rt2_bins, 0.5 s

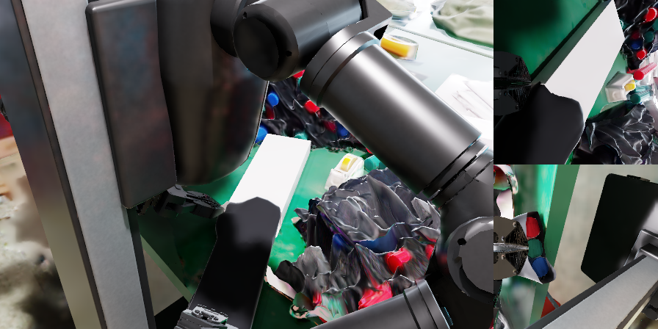R -101 -174 58, 49 48 -73, -49 84 22, 0. L 131 76 25, 79 -27 -54, -32 -95 1, 1. Camera -402 -561 716, 57 59 -57, 72 -70 0

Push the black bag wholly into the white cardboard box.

0 141 135 111 124 115 125 255 128 128 128 128 128 128 255
